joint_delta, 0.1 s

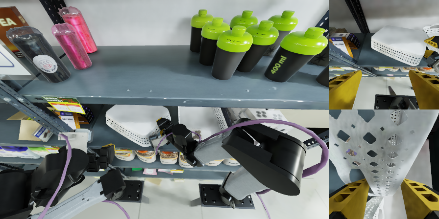R joints 50 94 22 56 7 -88, 274 64 103, 70 66 -27, 21 18 96, 58. L joints -54 10 51 -92 -44 -38, 108 276 220, 83 4 -56, 2 -100 -4, 93. Camera -56 12 625, 65 5 -76, 5 -100 -2

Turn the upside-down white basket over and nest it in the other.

R502415534393505504460
